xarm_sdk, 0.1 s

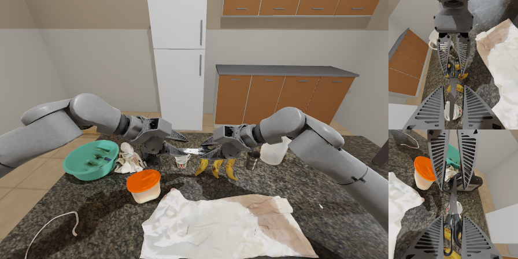R 371 -11 197, 45 61 -65, 83 -2 55, 42. L 350 66 232, 42 -64 -65, -83 2 -56, 44. Base. Camera -115 23 612, 84 1 -54, 1 -100 0
right.set_servo_cartesian([370.7, -11.2, 196.9, 139.5, -31.3, 112.5])
right.set_gripper_position(297)
left.set_servo_cartesian([350.0, 65.8, 231.8, -139.3, -31.5, -115.5])
left.set_gripper_position(311)
base.move(0.0, 0.0, 0.0)

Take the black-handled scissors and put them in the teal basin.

right.set_servo_cartesian([371.7, -10.6, 197.2, 139.4, -31.3, 112.6])
right.set_gripper_position(0)
left.set_servo_cartesian([350.0, 65.9, 231.7, -139.3, -31.5, -115.4])
